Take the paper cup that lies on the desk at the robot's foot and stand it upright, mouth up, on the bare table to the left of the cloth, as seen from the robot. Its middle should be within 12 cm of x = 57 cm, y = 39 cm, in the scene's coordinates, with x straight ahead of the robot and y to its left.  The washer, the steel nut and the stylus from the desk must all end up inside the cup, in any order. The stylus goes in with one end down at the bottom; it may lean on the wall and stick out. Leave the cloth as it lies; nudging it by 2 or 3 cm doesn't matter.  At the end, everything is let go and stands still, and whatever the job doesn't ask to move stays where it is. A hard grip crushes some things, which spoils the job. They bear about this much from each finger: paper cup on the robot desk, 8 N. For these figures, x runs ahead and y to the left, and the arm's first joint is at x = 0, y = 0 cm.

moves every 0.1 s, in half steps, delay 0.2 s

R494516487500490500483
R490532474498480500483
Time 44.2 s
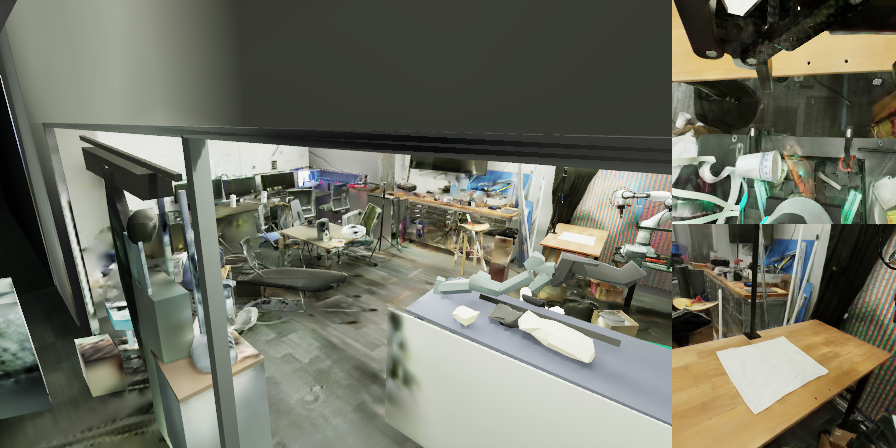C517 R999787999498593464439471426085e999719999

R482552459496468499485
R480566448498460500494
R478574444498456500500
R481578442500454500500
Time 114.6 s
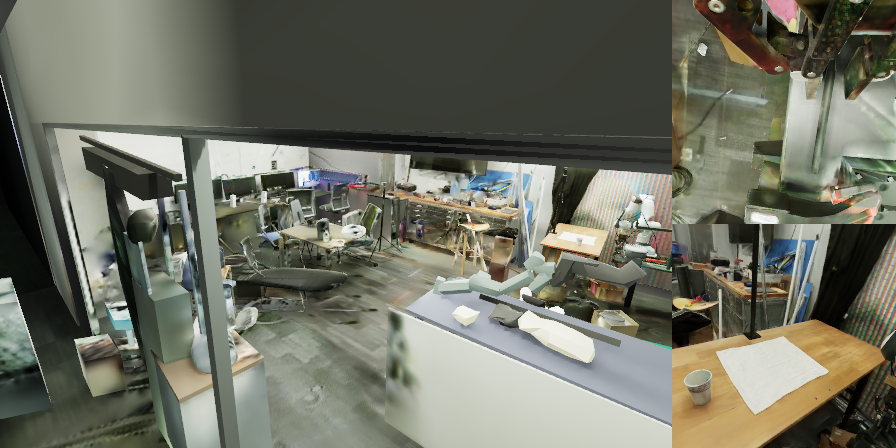C517 R999886999471587460419500558022e999722999

hold
R500498500498498500479
R500498500498498500479
R500500498498498500481
R498498498498498500490
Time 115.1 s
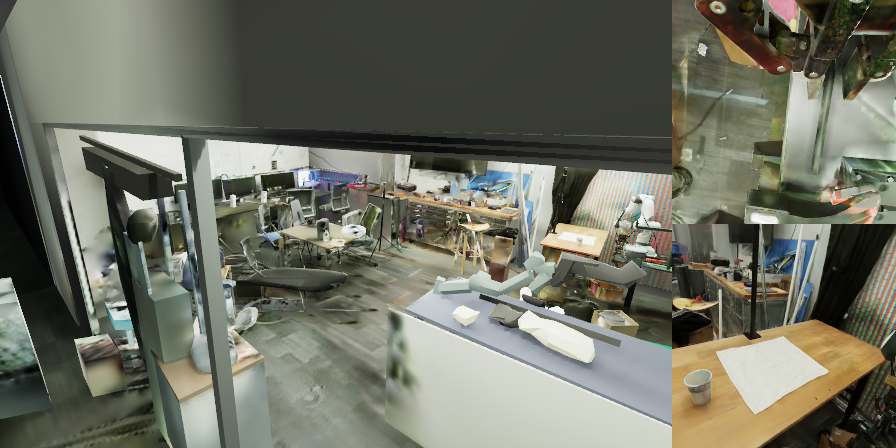C517 R999886999471587460419500558015e999722999

R499498496
R499498496
R501498496
R501498496
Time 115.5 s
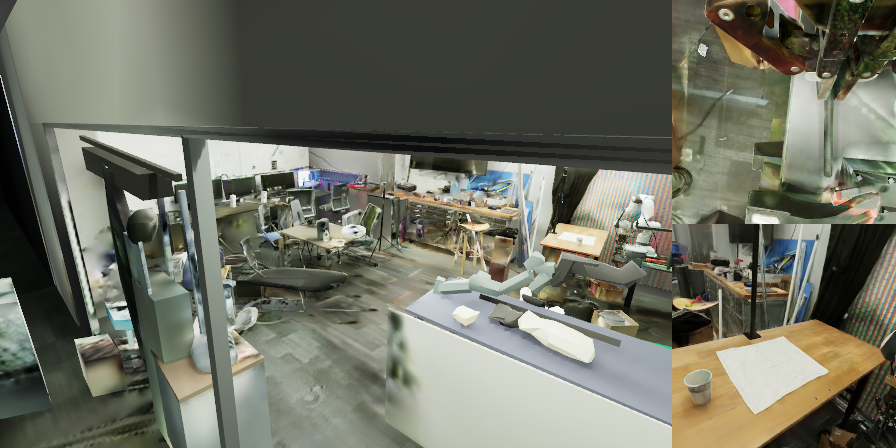C517 R999886999471587459419500558005e999722999

R501498496
R501498496
R501498496
R502484498
R506472503
R507450507
R508430511
R510408514
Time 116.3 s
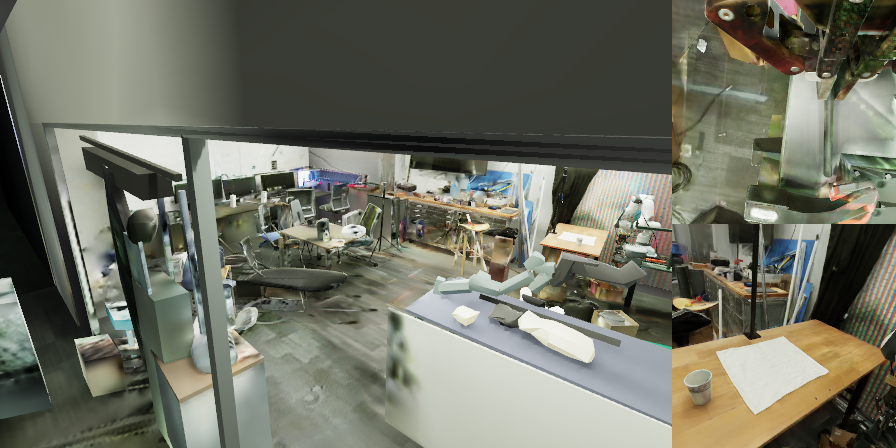C517 R999885999471586458418500557005e999721999

R512396514
R512388512
R513388510
R513388510505504497496
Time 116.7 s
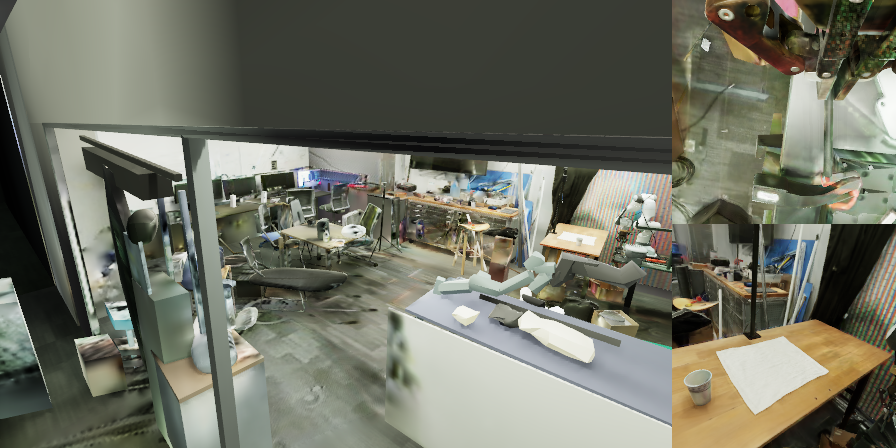C517 R999875999470585457418500557005e999717999

R513390510505504497496
R515392508
R517394509
R516424504
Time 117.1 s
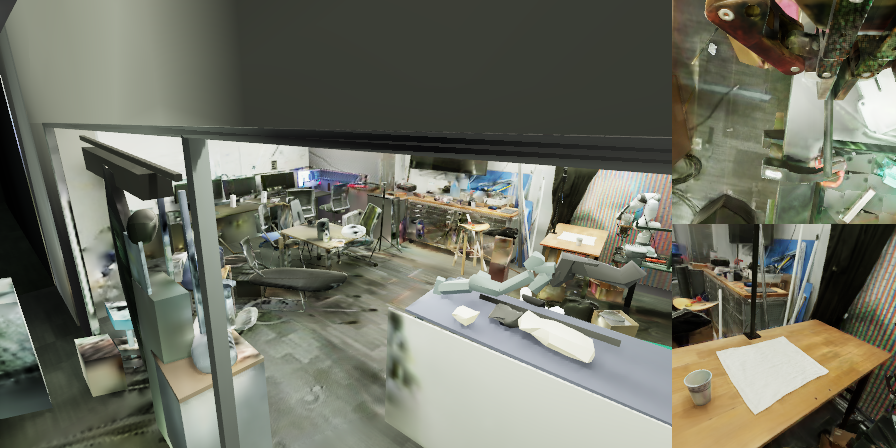C517 R999860999470585458418499557005e999712999

R512454502
R510478498
R509492495
R509496493
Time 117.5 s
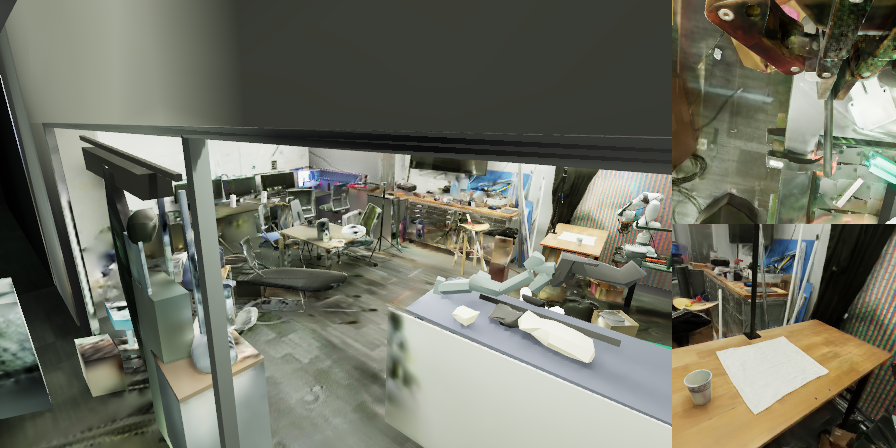C517 R999849999470586459418499557005e999710999

R509496493
R507496495
R503494496
R501496496
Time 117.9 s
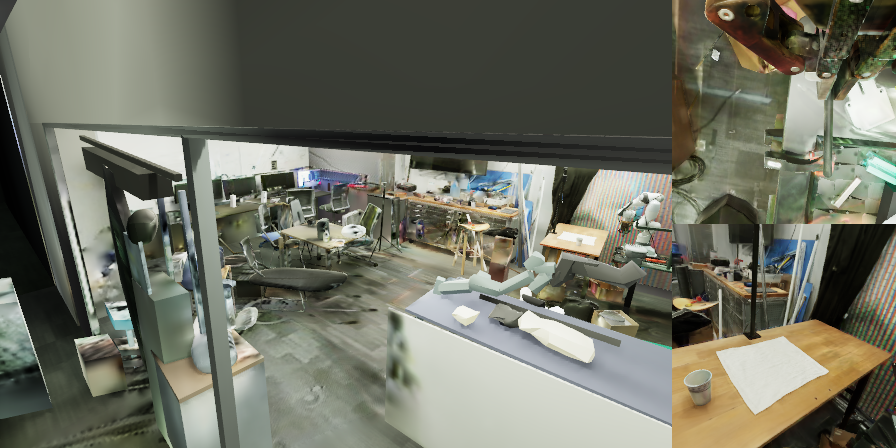C517 R999849999470586459418499558005e999710999

R499496496
R499498496
hold
hold
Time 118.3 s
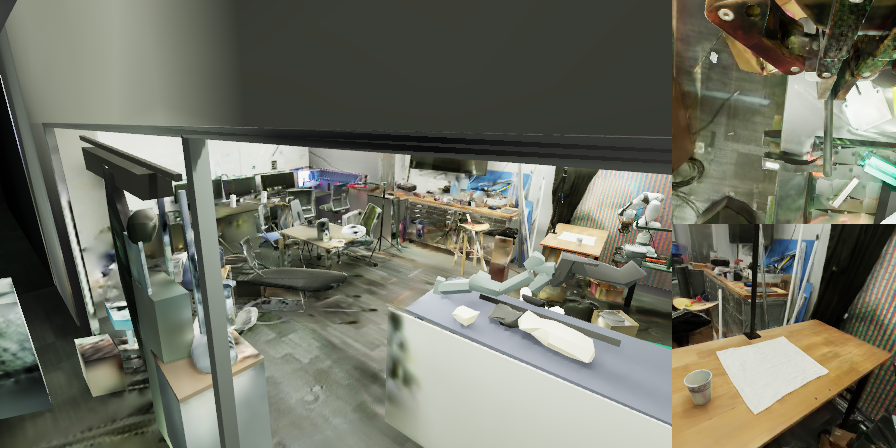C517 R999848999471586459419500558005e999710999

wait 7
R497502504498498498496e501500506
R494502511499494496496e500502510
R484502522500490490496e498502516
R472500536501484482496e495502521
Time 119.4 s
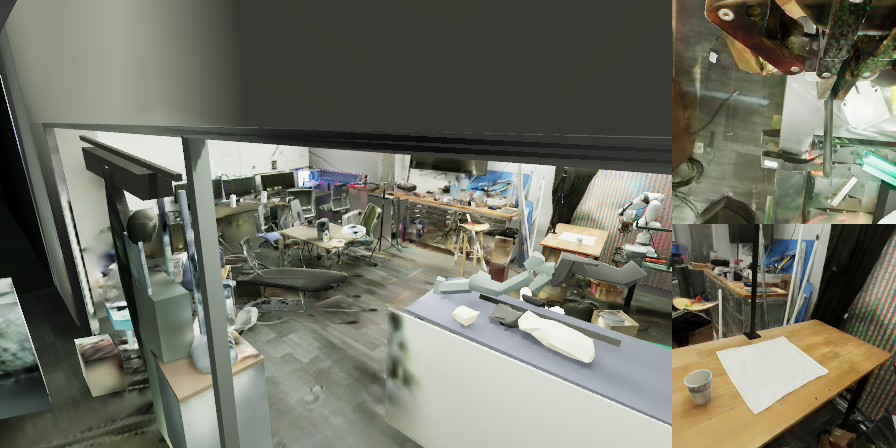C517 R999848999472587459418501558005e999710999

R457498554502478474496e491504529
R441498570505472468496e488506539
R422498583510468463496e483508546
R403500592514464462496e478510553
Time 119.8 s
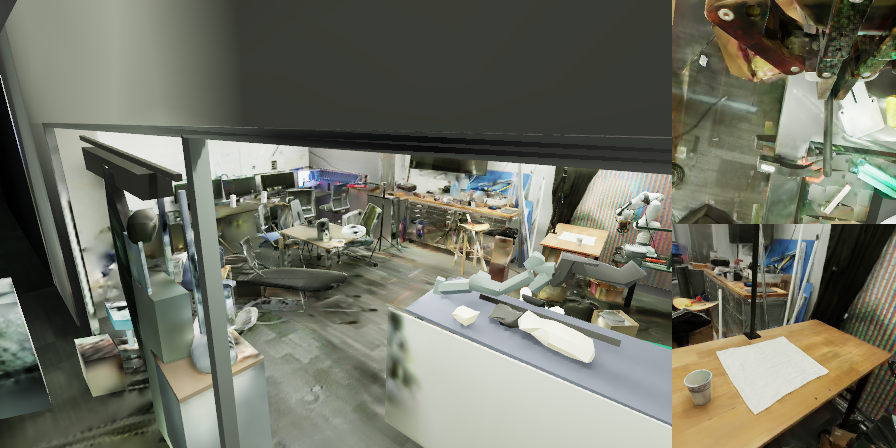C517 R999847999483589457414508551005e999710999

R382498599520462461496e469512558
R355496603526460462496e461514559
R327492601534458463496e451514557
R294488592541456468496e441516552
